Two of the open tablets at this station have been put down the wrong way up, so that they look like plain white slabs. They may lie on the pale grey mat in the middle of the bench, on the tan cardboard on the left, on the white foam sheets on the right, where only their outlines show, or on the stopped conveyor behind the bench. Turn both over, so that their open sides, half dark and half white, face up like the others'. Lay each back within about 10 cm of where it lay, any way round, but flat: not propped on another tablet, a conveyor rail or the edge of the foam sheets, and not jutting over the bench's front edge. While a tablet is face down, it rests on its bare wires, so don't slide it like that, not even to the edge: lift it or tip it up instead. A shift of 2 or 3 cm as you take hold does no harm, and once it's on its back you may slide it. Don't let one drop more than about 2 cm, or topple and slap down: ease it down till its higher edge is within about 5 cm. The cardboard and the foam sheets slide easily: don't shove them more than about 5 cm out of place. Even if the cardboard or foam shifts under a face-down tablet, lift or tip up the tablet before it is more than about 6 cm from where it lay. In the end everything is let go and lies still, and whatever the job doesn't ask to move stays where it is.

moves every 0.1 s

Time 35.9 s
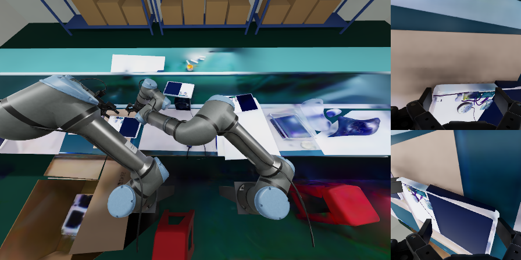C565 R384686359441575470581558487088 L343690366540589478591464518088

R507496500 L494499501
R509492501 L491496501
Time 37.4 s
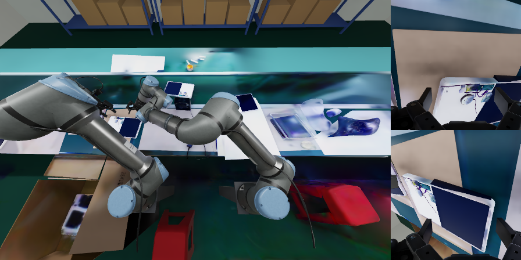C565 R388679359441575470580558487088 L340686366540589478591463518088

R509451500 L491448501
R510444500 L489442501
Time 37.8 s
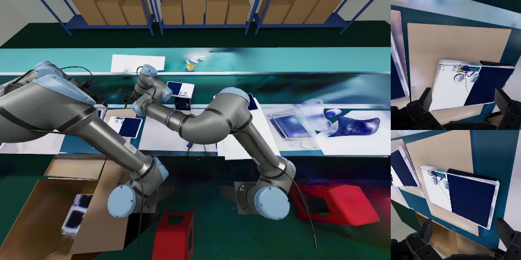C565 R391663359441575470580558487088 L336669366540589478591463518088

R504476500 L496475500
R502490500 L498489500
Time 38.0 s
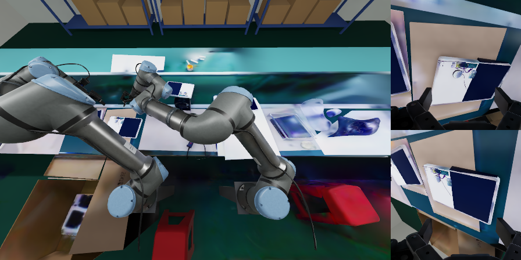C565 R392658359441575470580558487088 L335664366540589478591463518088

R500495500 L499494500
L500498500
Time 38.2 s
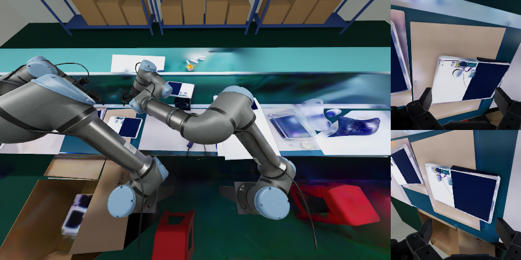C565 R392657359441575470580558487088 L335664366540589478591463518088

L500498500
L501498499
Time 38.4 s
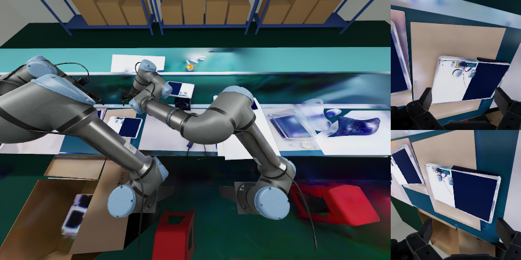C565 R392657359441575470580558487088 L335664366540589478591464518088

L501498499
hold
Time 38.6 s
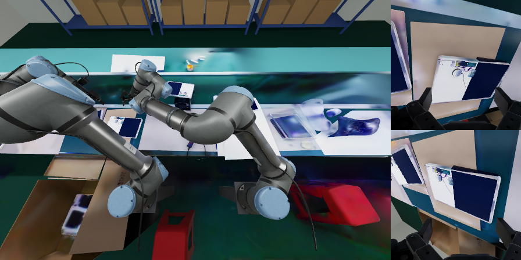C565 R392657359441575470580558487088 L335663366540589479591464518088

hold
hold
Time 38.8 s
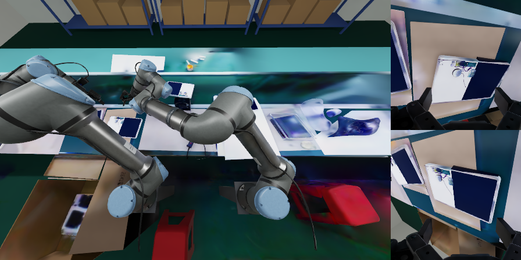C565 R392657359441575470580558487088 L335663366540589479591464518088

hold
hold
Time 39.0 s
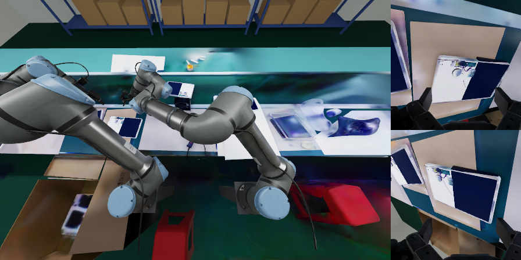C565 R392657359441575470580558487088 L335663366540589479591464518088

hold
hold
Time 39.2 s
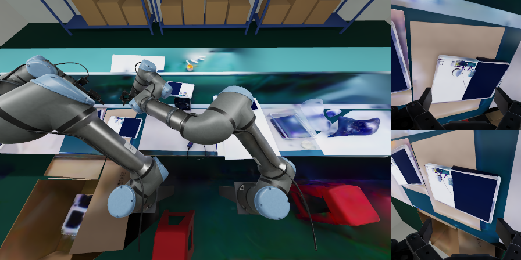C565 R392657359441575470580558487088 L335663366540589479591464518088

hold
hold
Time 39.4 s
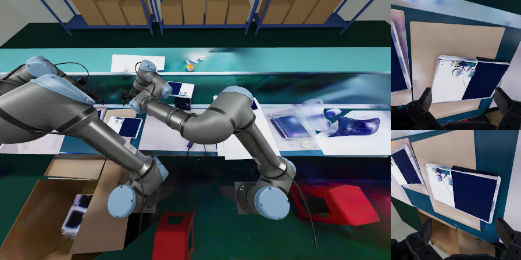C565 R392657359441575470580558487088 L336663366540589479591464518088

hold
hold
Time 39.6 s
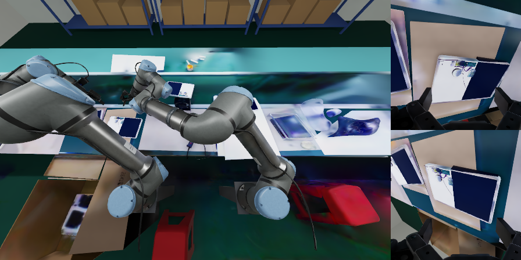C565 R392657359441575470580558487088 L336663366540589479591464518088

hold
hold
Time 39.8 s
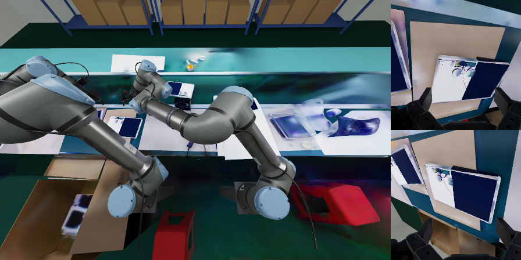C565 R392657359441575470580558487088 L336663366540589479591464518088

done
